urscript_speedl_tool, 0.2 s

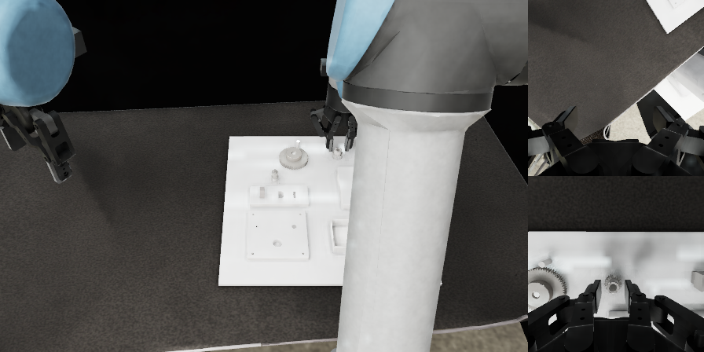R 159 671 748, 0 100 1, 100 0 0, 28. L -279 406 424, -2 100 1, 80 2 -60, 85. Camera 717, 0 72 70, 100 0 0

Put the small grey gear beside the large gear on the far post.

speedl(in_tool([0.002, 0.000, 0.015, 0.00, 0.00, 0.00]), a=5) # right
rq_move(171) # right
speedl(in_tool([0.000, 0.000, 0.000, 0.00, 0.00, 0.00]), a=5) # left
rq_move(0) # left
